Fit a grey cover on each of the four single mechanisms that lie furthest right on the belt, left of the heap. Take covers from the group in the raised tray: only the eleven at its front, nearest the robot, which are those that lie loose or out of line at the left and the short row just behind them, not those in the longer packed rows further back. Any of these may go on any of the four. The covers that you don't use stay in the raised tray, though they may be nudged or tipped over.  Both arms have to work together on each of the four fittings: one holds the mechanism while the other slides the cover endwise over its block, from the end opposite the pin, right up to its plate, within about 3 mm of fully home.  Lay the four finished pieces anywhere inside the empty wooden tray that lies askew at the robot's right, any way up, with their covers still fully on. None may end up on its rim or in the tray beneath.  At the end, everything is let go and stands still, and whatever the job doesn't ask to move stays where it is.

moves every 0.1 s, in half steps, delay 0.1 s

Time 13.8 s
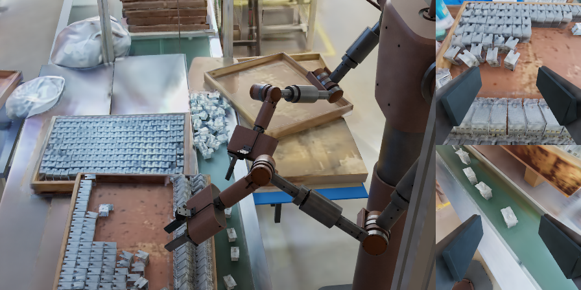C536 R512807622460567437416501554056e598786722 L467783537423563493491500600057e595774527

hold
R493516485500498502475 L483514483508502501470
R486534473500498502475 L467528465514502499470
R479554468500500500490 L452546444518502497488
R475566466e477488490 L445556441522504498500
R480556470e472486496 L451550460516502497500
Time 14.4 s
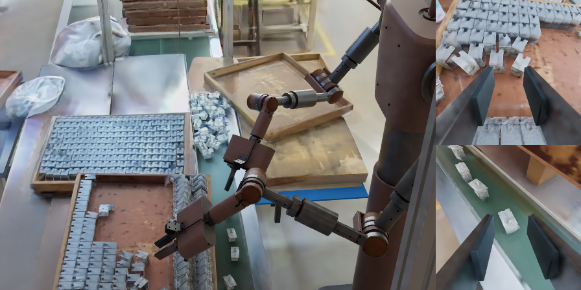C536 R508816616459566437416500554032e597785719 L458791529423564504494487599029e593771523

R484538479 L459536485508500499500
R489522485 L474524500
R495514490 L484514505
R498506494 L494506503
Re489496507
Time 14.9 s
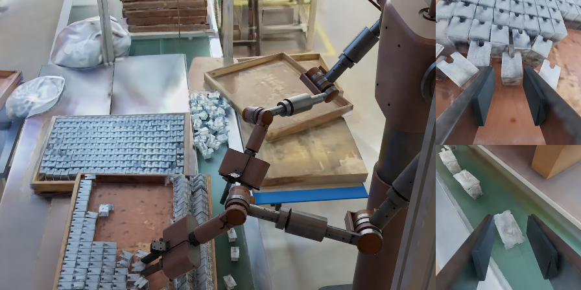C536 R506822613460566437416500554031e593783718 L452797526424564505493484598028e590767521

Re489496507
hold
hold
hold
L496502498
L494504496
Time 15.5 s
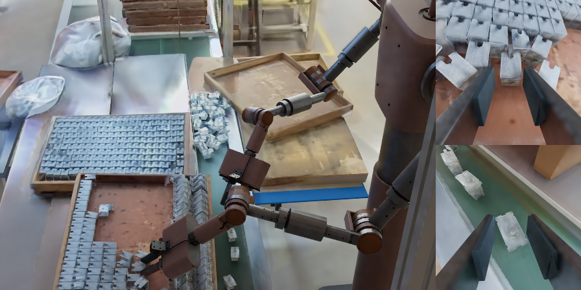C536 R506822612460566437416500554031e592783719 L452797526424564505494484599028e589767522

L496502498
hold
hold
hold
hold
R500500502500500500469 L500500500500498500485
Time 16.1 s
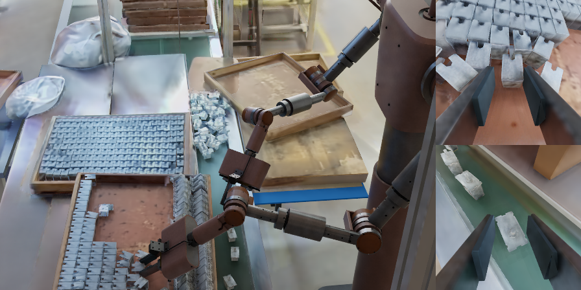C536 R506822612460566437416500554031e592783719 L451797526424564505494484599028e589766522

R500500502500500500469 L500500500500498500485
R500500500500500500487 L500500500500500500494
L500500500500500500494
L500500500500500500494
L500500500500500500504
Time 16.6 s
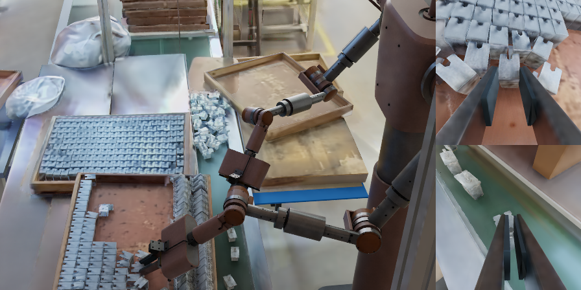C536 R506822612460566437416500554004e592783720 L451797526424564505493484599020e589766521

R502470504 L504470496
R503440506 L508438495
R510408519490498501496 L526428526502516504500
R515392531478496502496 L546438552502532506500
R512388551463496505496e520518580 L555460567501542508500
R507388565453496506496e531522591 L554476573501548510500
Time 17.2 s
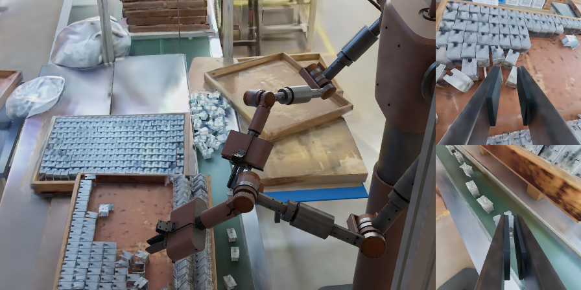C536 R509800618461556427414507551004e593784726 L459782535424561521514484598015e591767516

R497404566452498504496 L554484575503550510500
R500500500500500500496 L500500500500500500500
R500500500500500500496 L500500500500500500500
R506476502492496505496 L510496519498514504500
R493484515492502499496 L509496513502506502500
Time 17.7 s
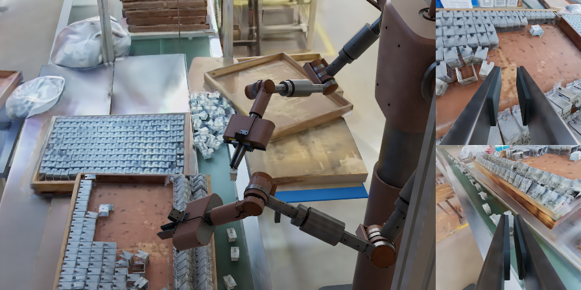C536 R509788625460541418413513548004e596786736 L464780544427558536533485593015e595767510

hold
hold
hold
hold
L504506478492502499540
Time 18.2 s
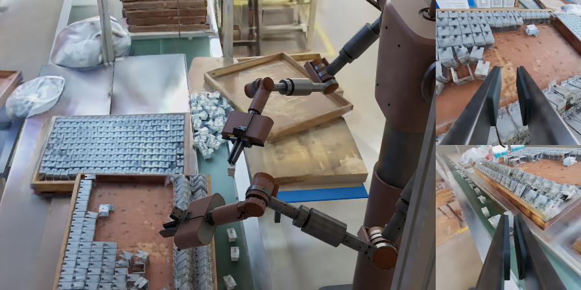C536 R509789625461541418413513548004e597786737 L465781543426558535532485593015e596767509

L507512458486502499540
L507522442480500500523
L503530436476500500500
L491530461484502501500
L481526488
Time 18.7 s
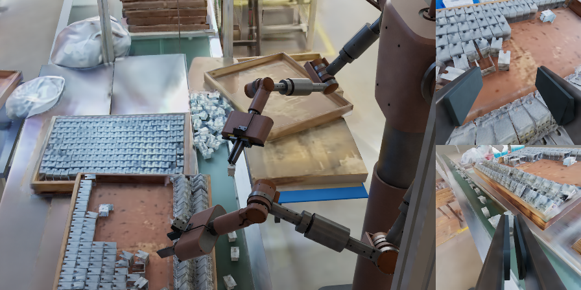C536 R509789625461541417413513548004e597786737 L465786531427563526534500594055e597766505

L484520503
L488510505
L494504503
hold
hold
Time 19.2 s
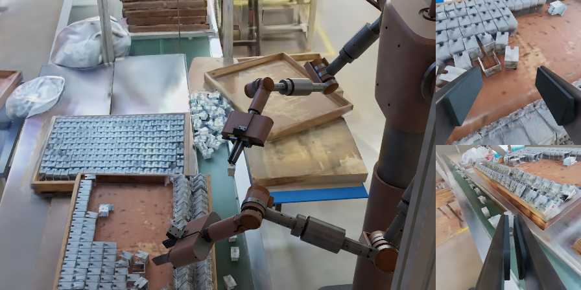C536 R509789625461541417413513548004e597786737 L462789531427563526534500594055e595765506

hold
hold
L479514512498506500478
L458528525496512502478
L456530524496508502491
L460528517498504500500
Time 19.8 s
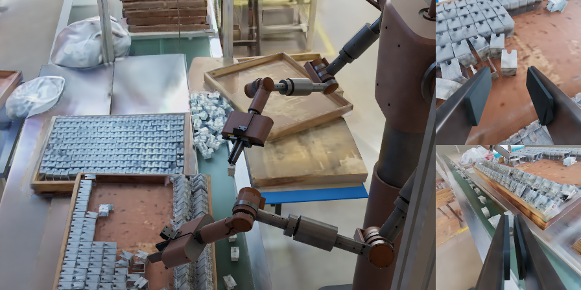C536 R509789625461541417413513548004e597786737 L456793535427563529539503592035e592763508

L473520512
L483512507
L494506503
hold
hold
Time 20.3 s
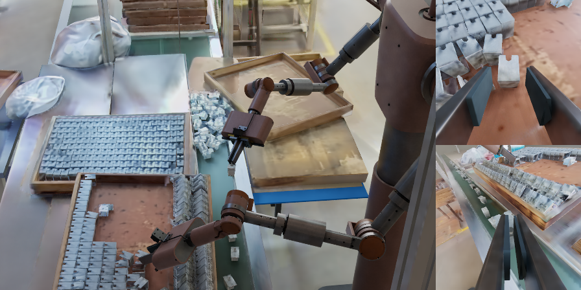C536 R509789625461541417413513548004e597786737 L452796536428563529540503592034e588760511

hold
L500500500500500500480
L500500500500500500480
L500500500500500500492
L500500500500500500494
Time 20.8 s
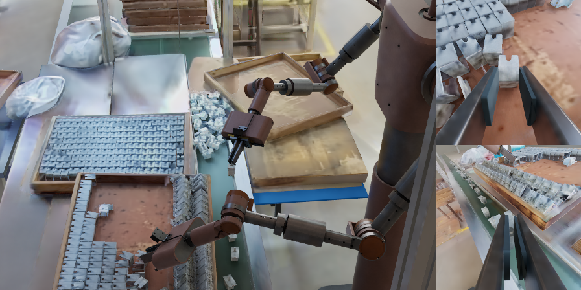C536 R509789625461541417413513548004e597786737 L452796536428563529540503592020e588760510

L500500500500500500494
L500500500500500500494
R495490508490500501496 L504468500500500500504
R493478517480500502496 L508438501
R486462527470500502496 L532428531502518502500
R483450533462498503496 L556436557504534502500
R483442533456496502496 L570454574508542503500
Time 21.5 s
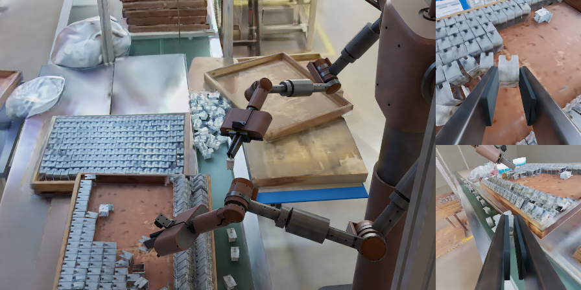C536 R507780628462522410411519542004e601788738 L458784543432562539551502586020e588759507

R485440531452496500496 L575470582510548503500
R483438533452498500496 L575474586510550503500
R483438535454498500496 L573470588510550505500
R486450529460496501496 L574476598510550503500
R488462521466496501496 L576482607510550501500
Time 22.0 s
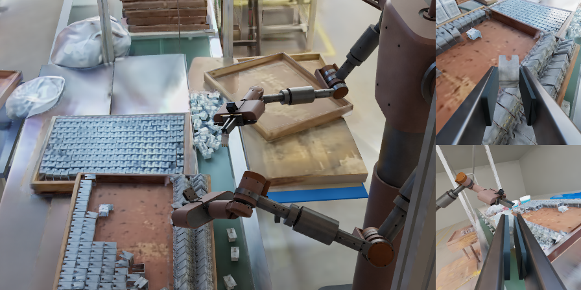C536 R503766637465484408409530529004e606790733 L478777565454556569584500555020e590758504

R504492498484496497496 L573486610510548501500
R516516479496496496496 L573490612510546503500
R516520481 L571494614508544503500
R511514487500498498496 L569496616508542501500
R504506494 L563498610506538500500
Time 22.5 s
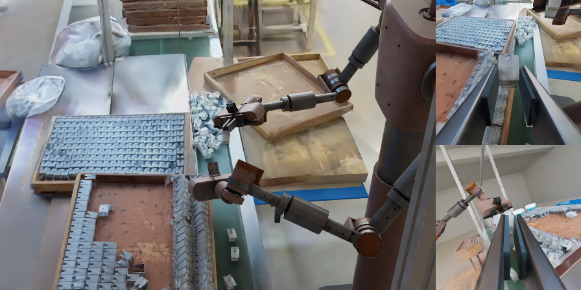C536 R505767635467478408409533525004e607790729 L496775594486549586599500516020e585758513

L558498603506536500500
L538496579510524501500e485508555
L519492558514510499500e498516546
L507494535512502499500
L504496520508502499500
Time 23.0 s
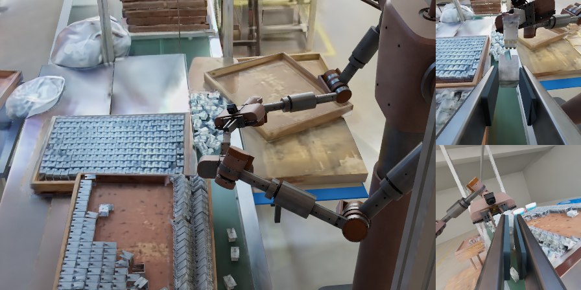C536 R505767635467479408409534525004e608790729 L505773613502542591600501498020e581759524

Re495500512 L501498510
Re495500512
hold
hold
hold
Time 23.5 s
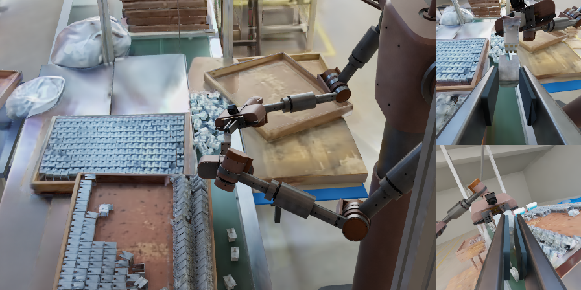C536 R506767634467479408409534524004e607790730 L505774613502540592600500498020e582760526

L503496512506500500500
L506494523512500499500
L506496521510500497500
L503496514506500498500
L501496510
L501498510504500500500
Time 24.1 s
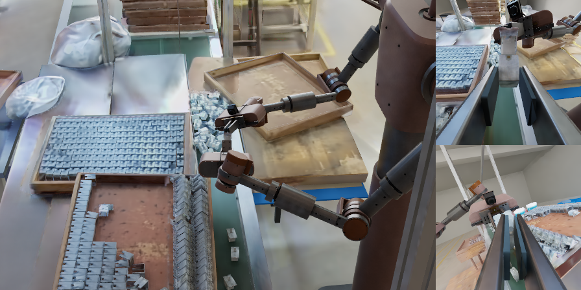C536 R506767634467479408409534524004e607790730 L506772617502534594600500498020e582762528

L501502512506500498500
L501506514506500498500
L501504512514500499500
L503502510522500498500
L501498510522500498500
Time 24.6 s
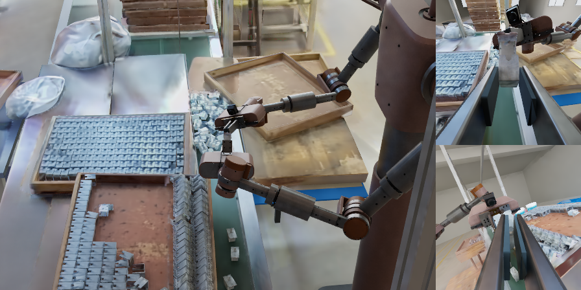C536 R505767634467479408409534525004e607790730 L506772620503524597600500497020e583763531

L501494514518500497500e503504506
L499490516510500499500e498498500
L499490518
L499490514
L499490512
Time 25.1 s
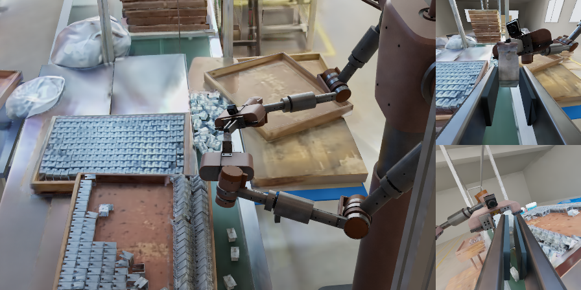C536 R505767634467479408409534525004e607790730 L506771624503515599600499497020e584764532

L499492508
L500496504
Le497496486
Le497496486
hold
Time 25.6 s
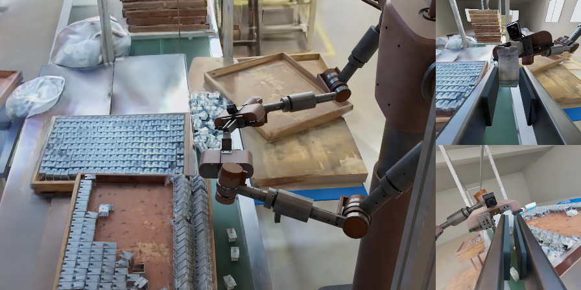C536 R505767635467478408409534525004e607790730 L506770625503516599600499497020e583764532

hold
hold
hold
hold
hold
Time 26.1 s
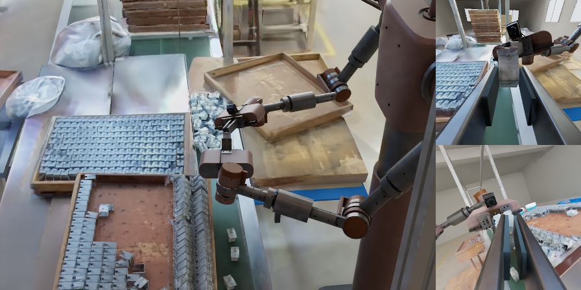C536 R505767635467478408409534525004e607790730 L506770625503516599600499497020e583763532

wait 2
R504502498502498500534
R506506495502498498534
R500500500499494510519
R493492507496490520500
R493496507498482528500
